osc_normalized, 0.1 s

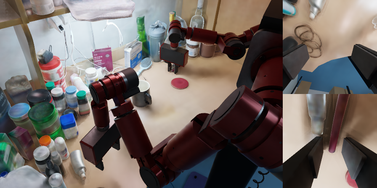R 468 -272 17, -1 -8 -100, -100 3 1, 30. L 377 435 141, 0 0 -100, 0 -100 0, 77. Camera 57 750 798, 39 -64 -66, -85 -52 0

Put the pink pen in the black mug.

[0.003, 0.003, 0.002, 0.000, 0.000, 0.000, 0.88, 0.000, 0.000, 0.000, 0.000, 0.000, 0.000, -0.99]
